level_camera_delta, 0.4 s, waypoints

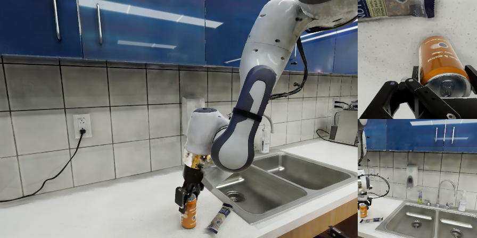R 23 378 559, -16 98 14, -65 0 -76, 64. Camera 450, 0 13 99, 100 3 0

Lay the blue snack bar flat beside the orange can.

R501499501500501500514
